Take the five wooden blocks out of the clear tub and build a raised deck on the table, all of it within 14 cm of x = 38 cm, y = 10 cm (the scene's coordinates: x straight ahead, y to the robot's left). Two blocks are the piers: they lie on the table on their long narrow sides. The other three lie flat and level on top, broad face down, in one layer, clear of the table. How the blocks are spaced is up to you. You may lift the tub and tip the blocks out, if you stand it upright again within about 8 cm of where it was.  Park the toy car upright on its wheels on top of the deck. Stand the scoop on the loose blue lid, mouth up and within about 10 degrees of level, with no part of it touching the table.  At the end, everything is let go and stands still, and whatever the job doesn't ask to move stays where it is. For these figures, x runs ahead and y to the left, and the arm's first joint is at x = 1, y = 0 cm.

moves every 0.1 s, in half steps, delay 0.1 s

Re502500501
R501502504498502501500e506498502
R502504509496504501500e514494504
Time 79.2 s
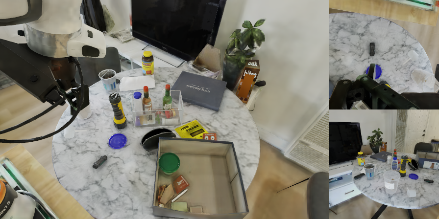C545 R435583337468595505416469545088e364508259

R502506515493508502500e523490508
R503508521489512503500e532486511
R504508530485516502500e544482514
R509510537483520502500e553478518
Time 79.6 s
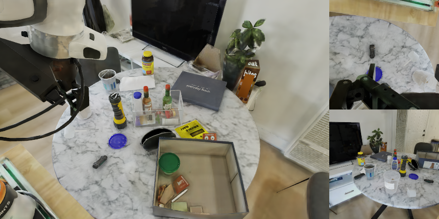C545 R434585338466594502418470548088e366507260

R511512542479522501500e562476525
R514514547475524500500e568474533
R516518550471528499500e574472542
R517522554468530496500e577470552
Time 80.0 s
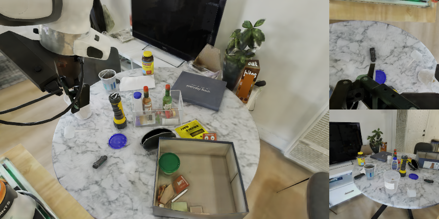C545 R433587344465594497424473559088e373504263

R516526558467530493500e577472560
R514530564463532492500e577472568
R511532567461534490500e576474578
R508536570460536485500e572476587
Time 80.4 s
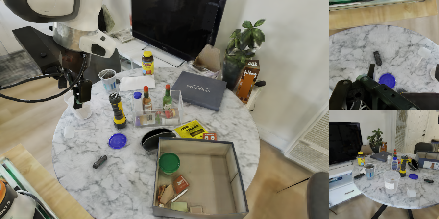C545 R432591352465593488433484573088e382501270

R508540572460536481500e566480596
R503544575459536477500e560484603
R498548576458538472500e551488611
R495550579457538468500e543492619
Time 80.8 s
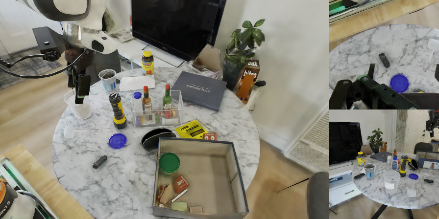C545 R430598362468592476447504585088e391498281

R491554580458538462500e531496624
R489556582461538459500e519502629
R484558583463536453500e507506630
R480558582466536450500e494512631
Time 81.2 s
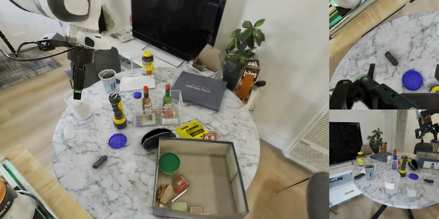C545 R426606372477590463466528590088e395497297

R476558583469536444500e482518630
R472560582474534441500e470522627
R466560580479532439500e459528622
R463560577483530438500e451532615
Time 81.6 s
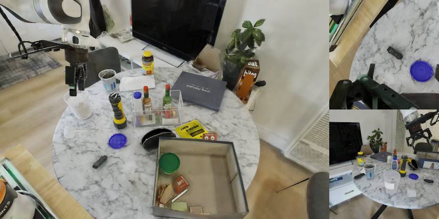C545 R419615383492588453491547588088e393499314

R461558577488530435500e438536610
R459556576493528432500e423540602
R458552574498526431500e415544593
R458550572503522433500e411546584
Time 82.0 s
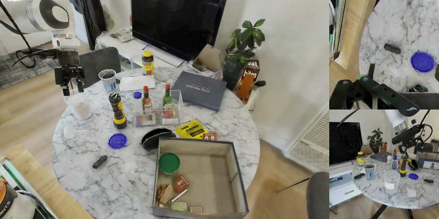C545 R410624392510584447519551584088e385504328

R459548570508520432500e408548573
R458544565513518435500e407550562
R456540563517516436500e406552551
R455536560520514439500e404552541
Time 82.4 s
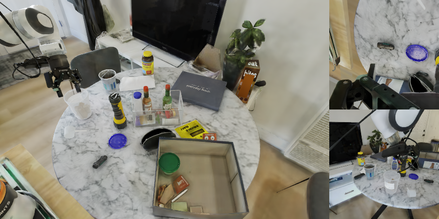C545 R401632400530580448541539582088e373510337

R454532558523512444500e406552533
R455530554525510447500e411550524
R458526551525508451500e415550517
R460522549526506455500e420548512
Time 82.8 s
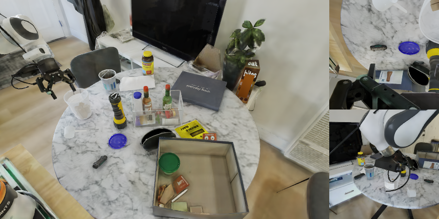C545 R392638407547574453554517582088e360516342

R463520546527504460500e428544506
R466516543526502464500e435540501
R469512537525502467500e442536499
R475508533522500473500e451532497
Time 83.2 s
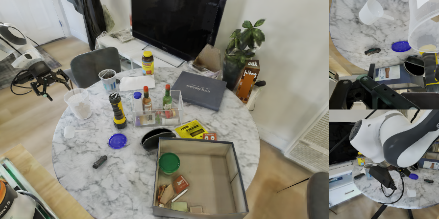C545 R384642411559570460558497581088e350522343

R480504530520500478500e459526497
R487502526517500482500e468520496
R494498521512500487500e478514498
R499496518508498492500e486510498
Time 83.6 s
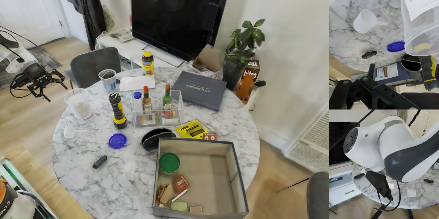C545 R380644413566567465558485580088e345525342

R504494516506498493500
R505494514505498495500
R503494511505498495500
R501494511
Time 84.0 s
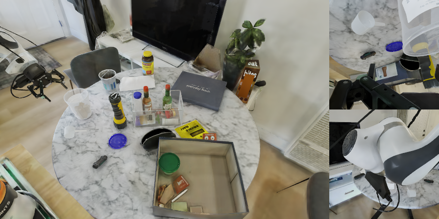C545 R380644414567566466557483580088e343526342

R500496508
R500498506
hold
hold
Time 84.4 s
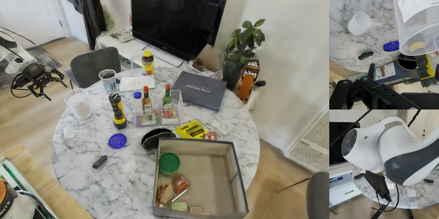C545 R380644415568566468556481580088e343526342

hold
hold
hold
hold
R505516497499502502460
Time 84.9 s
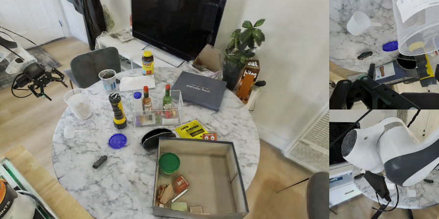C545 R380644416568566468556480580088e342527342

R514534495498502501460
R519548493498502501460
R522554489498502501468e477530510
R518554486499502504478e473530507
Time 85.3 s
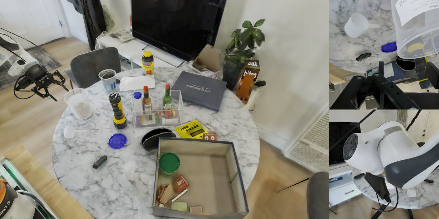C545 R382646416569565469556480581060e341529343

R510542486498502506488
R504532485497502505500
R500526484496502507500
R500524484496502507500
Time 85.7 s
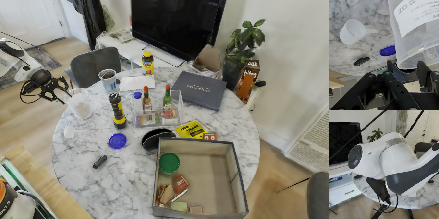C545 R385652416570564469555478580042e338533344

R500526484496502507500e477516492
R503526482495502509500e475518491
R503528482496502507500
R502522484496500507500
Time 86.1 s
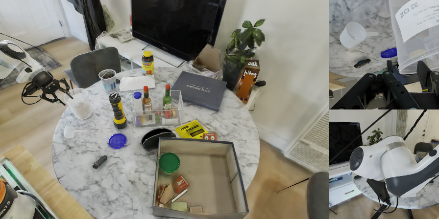C545 R386654416570564469556478580042e337535344

R500518485496500507500
R498512485496500507500
R496510484496502507500
R496508484495502509500
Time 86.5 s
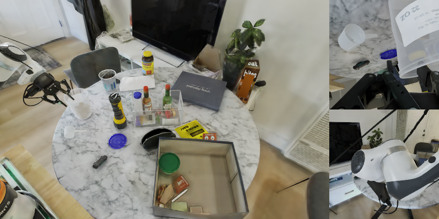C545 R386656416571564469555477580042e335536344

R494508484495502509500
R497506487496502507500
R497504489
R498502493
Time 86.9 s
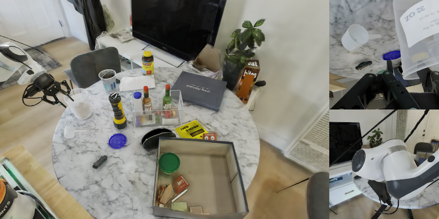C545 R386657414569565468557480580042e335536344

R497500495
hold
hold
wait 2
R500498500500500500460
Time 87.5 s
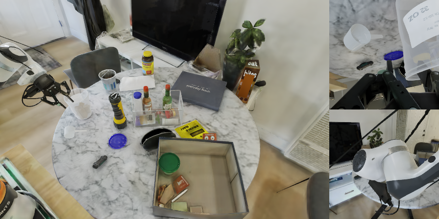C545 R386657414568566467557481580042e334536344

R500498500500500500460
R498498499500500500462
R498498499500500500472
R500498500500500500482
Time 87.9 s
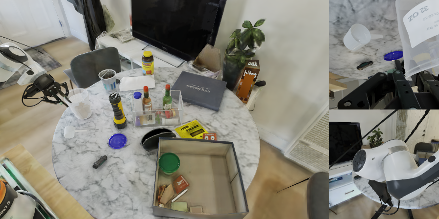C545 R386657414568566467557481580014e335536343

R500500500500500500491
R500500500500500500491
R500500500500500500491
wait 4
R500468500
R501436498
R511424490511500513491
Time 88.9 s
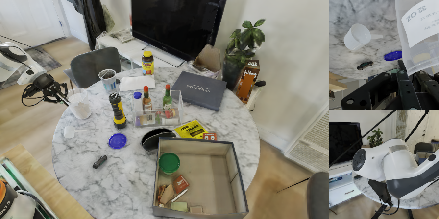C545 R385656414568566468557481580010e335535343

R521420477518502525491
R530440465525502538491
R532462457527500545491e599374425
R532480451529500547491e611384426
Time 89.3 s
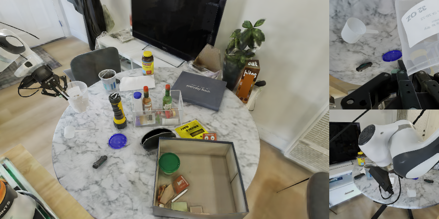C545 R388647414559576474560479577010e342523337

R525492451531500548491
R518502455531500548491
R515504460533500548491
R511506468533502548491
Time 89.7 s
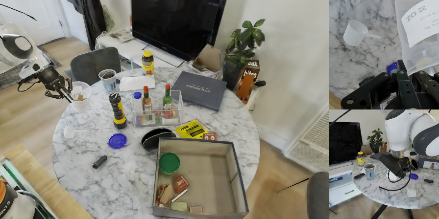C545 R394647408541590487565481573010e356510328

R509508473534502550491
R506514479534504550491
R506516485537504549491
R508520494537506547491
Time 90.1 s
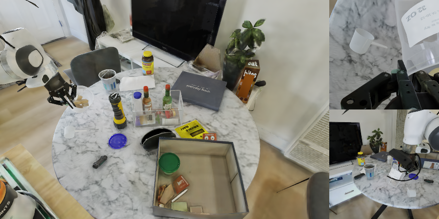C545 R396650403519598502570485570010e373503323

R512522501538508545491
R516526508539510541491
R522534512541510542491e502522556
R523546508546512545491e503528565
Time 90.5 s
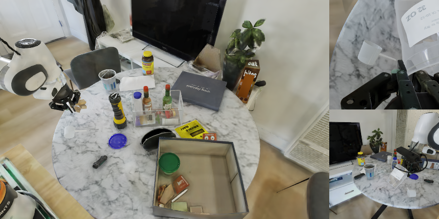C545 R396654400499599515575491566010e382502323

R523558508551512551491e511532575
R520570511558514555491e516538587
R511580520563514560491e523548601
R507582535572514565491e527558617
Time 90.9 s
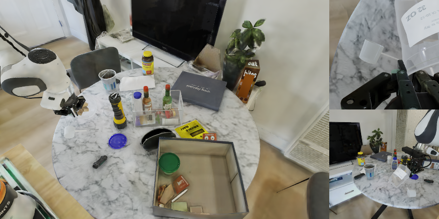C545 R399657396486596523578497562010e383503325

R510580554579516562491e533572633
R521568578584518558491e541584643
R536558590580518548491e545598649
R546546593570514541491e548606645
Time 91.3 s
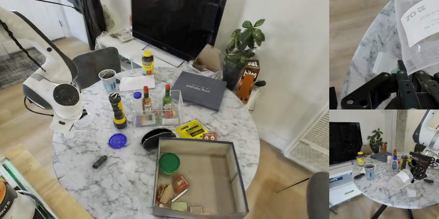C545 R394665395459579546581507559010e386507335

R541540586555510535491
R524534581545504535491
R508532579540502536491
R497508574535500532491
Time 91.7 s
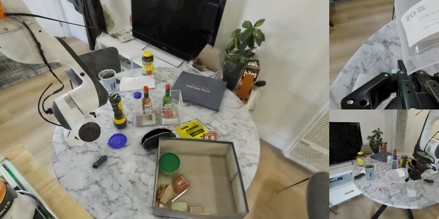C545 R398666405449551569582506556010e394518350

R497486565531500531491
R498468553510500509491
R499456543490500489491
R497452536474500474491
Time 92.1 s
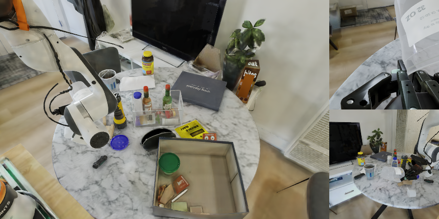C545 R396664412444536574581508558010e397524355

R493444533465500468491
R489440524462500465491
R490444514460500464491
R497454505460500464491
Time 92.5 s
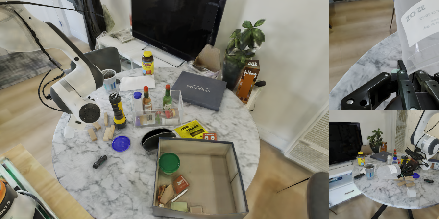C545 R395658418451557566581502559010e390513344

R500460506460502464491
R502468509462502463491
R502474517462502463491
R498478524463500461491
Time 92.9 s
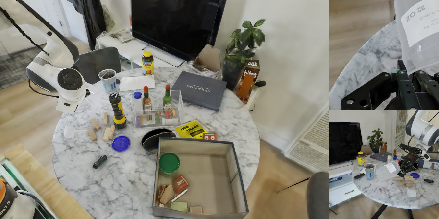C545 R394652417463577552580498560010e385505332

R496482530463502459491
R496486532463502459491
R496492532469504463491
R497496526477504471491
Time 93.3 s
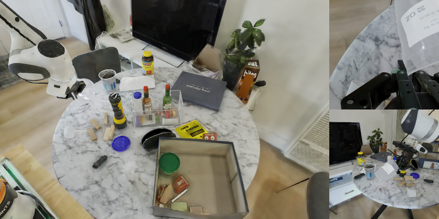C545 R392648419479591535577493563010e382504328

R501500521475504469491
R504504516470504463491
R504504516466504458491
R498506516462504455491
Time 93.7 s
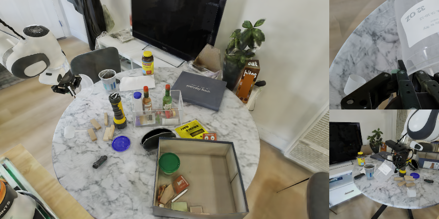C545 R390646421493597524575489565010e378504328

R500506525461504450491
R507502535462504447491
R514502541463502445491
R517500544464500441491
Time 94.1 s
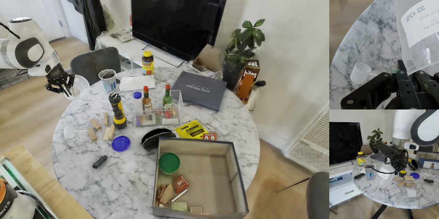C545 R386646421510599505572489569010e369506329

R517500546466500439491
R517498546466498439491
R515498545466498439491
R513498545465498439491
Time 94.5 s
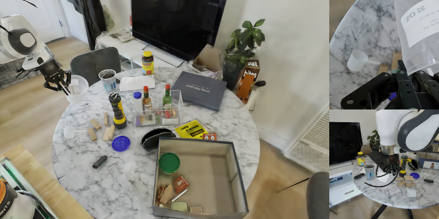C545 R385647423531594489567487573010e355514335

R507502545465496439491
R503508544465496439491
R501524544468496442491
R502536540473496447491
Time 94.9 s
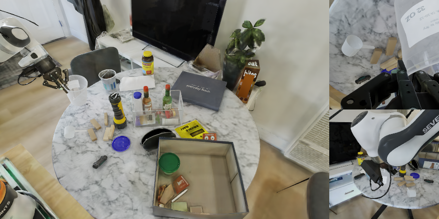C545 R383646425552582475561485578009e342527341

R507536535480498457491
R513534530487500470491
R512528524493502480491
R511522520495504486491
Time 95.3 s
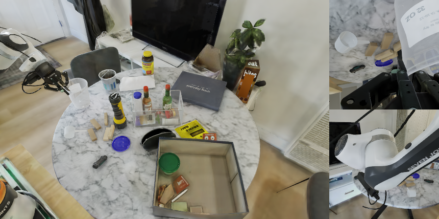C545 R383652428565570469556483581009e335540347

R507520514497504489491
R503522511498504491491
R500524508498504491491
R498526506498504491491
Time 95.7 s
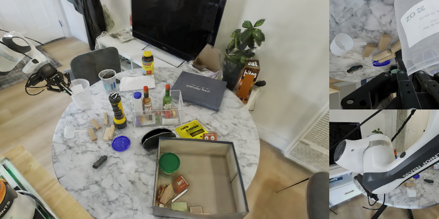C545 R384654429566568469556482581009e334544349

R498524506498504491491
R500520508498504493491
R500516508498504493491
R500514508500504494491
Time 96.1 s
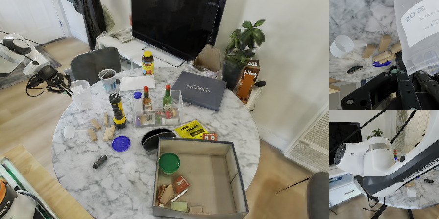C545 R384655429567568469556482581009e334545349

R500512506500504494491
R498512506500504494491
R498512506497504495491
R500508506
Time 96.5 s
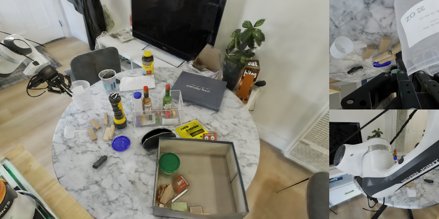C545 R384656430567567468556482581009e334546350

R501504504
hold
hold
hold
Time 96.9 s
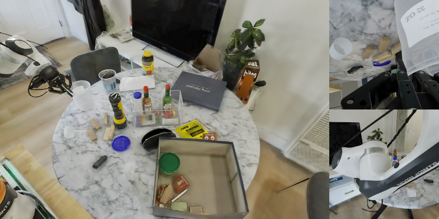C545 R384657431568565467557481580009e334549351

hold
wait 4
R499500498500500500536
R499500498500500500536
R499500498500500500535
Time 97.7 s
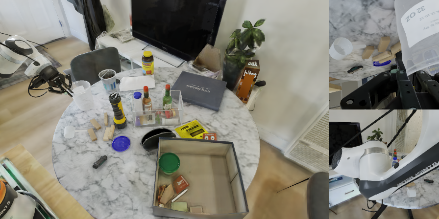C545 R384657431568565467557481580016e334549351

R501500498502500501525
R502498499502500501515
R502498499502500501506
hold
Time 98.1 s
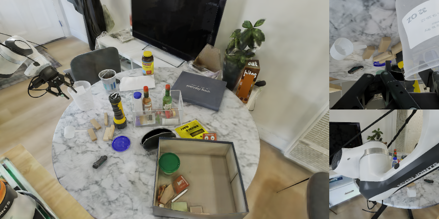C545 R384657430568565467557482580046e334549351

hold
hold
hold
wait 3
R483470508
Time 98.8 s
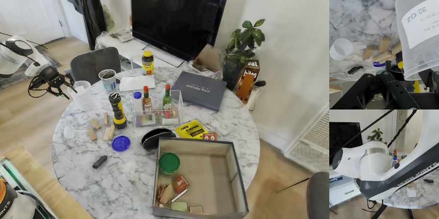C545 R384657430568566467557481580046e334548351

R465442514
R460432516509506506500
R459430516517512515500
R478452505525520523500
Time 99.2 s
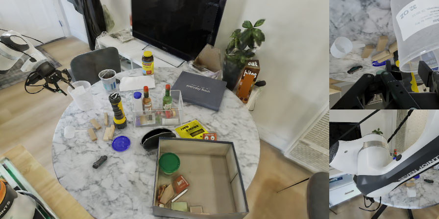C545 R381651433567568470557479579046e334545349

R498476493529526531500
R532498482532528533500
R555508471534528534500
R572510463531526533500
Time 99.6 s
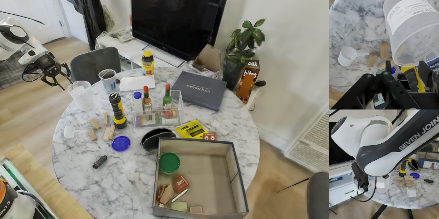C545 R382647435554580475568475569046e338536346

R577508458529524532500
R569506460523522529500
R567508466523518531500
R567510472521516530500
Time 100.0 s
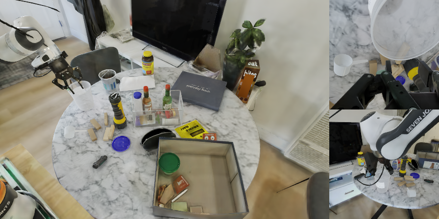C545 R395649429540590482580475555046e345526343

R570510479521516530500
R569524483521516530500
R568534487521516530500
R560544491519514530500
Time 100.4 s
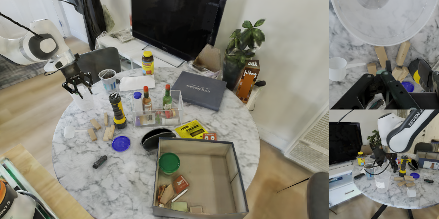C545 R407652424527596488588481543046e353521343

R553558495519514530500
R545564502518512527500
R538564506516510525500
R530558510513508520500
